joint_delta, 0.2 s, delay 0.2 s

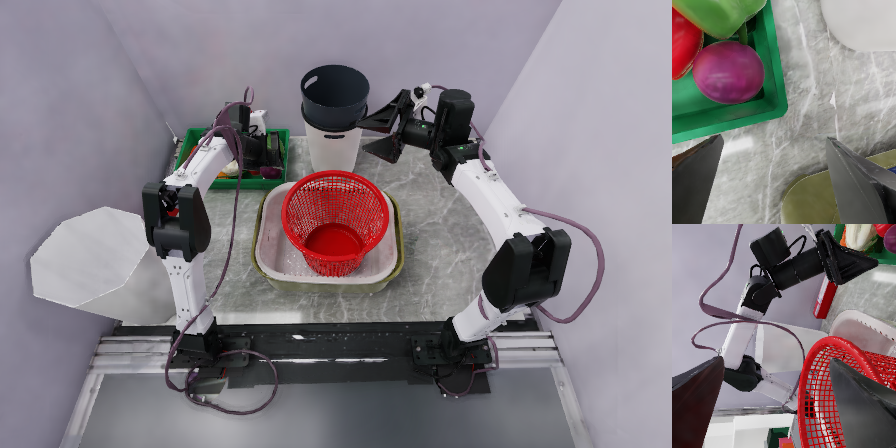R joints 10 95 85 -4 -49 65, 412 -80 366, 49 86 -14, 16 -25 -96, 86. L joints -9 123 107 -37 14 -8, 520 187 139, 55 -32 -77, -17 -95 27, 83. Camera -124 7 864, 51 -3 -86, -2 -100 2

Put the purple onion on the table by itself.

R518453503421569600499 L514560608401413451499
